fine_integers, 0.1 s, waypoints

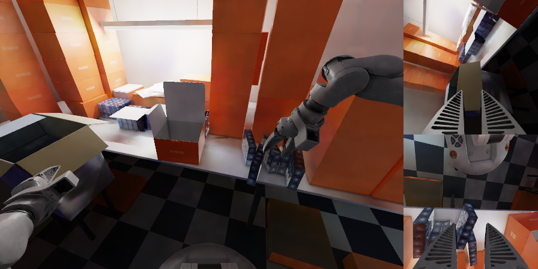R 385 -260 282, 31 15 -94, 14 97 20, 64. L 271 503 283, 85 41 -34, -14 -45 -88, 36. Base. Head 0 33. Camera -117 25 694, 84 0 -55, 0 -100 -1
38480,-25954,28238,2401,28146,2627,6418,27054,50337,28339,-18949,7734,-9607,3568,0,0,0,0,5761

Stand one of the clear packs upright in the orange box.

39542,-25988,28308,504,28518,2104,6141,27023,50337,28271,-19037,7650,-9689,3635,0,0,-7,0,5762
